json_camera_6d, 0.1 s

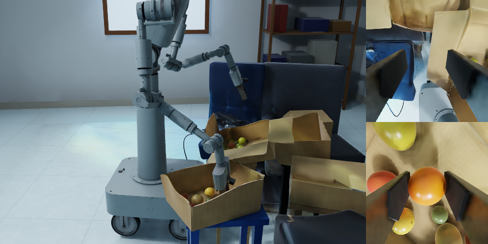R 198 351 1782, 15 90 41, -32 44 -84, 46. L 369 -157 2283, 40 88 25, -16 34 -93, 57. Base. Head -24 71. Camera 1027, 0 -94 -34
{"right": {"position": [0.198, 0.351, 1.782], "rotation": [0.935, 0.002, -0.355, -0.319, 0.439, -0.840], "gripper": 0.046}, "left": {"position": [0.369, -0.157, 2.283], "rotation": [0.901, -0.335, -0.276, -0.160, 0.336, -0.928], "gripper": 0.057}, "base": [0.000, 0.000, 0.000], "head": [-0.419, 1.239]}

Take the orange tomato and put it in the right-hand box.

{"right": {"position": [0.200, 0.362, 1.787], "rotation": [0.935, 0.002, -0.355, -0.319, 0.439, -0.840], "gripper": 0.044}, "left": {"position": [0.372, -0.160, 2.289], "rotation": [0.912, -0.334, -0.239, -0.119, 0.344, -0.932], "gripper": 0.055}, "base": [0.000, 0.000, 0.000], "head": [-0.418, 1.237]}
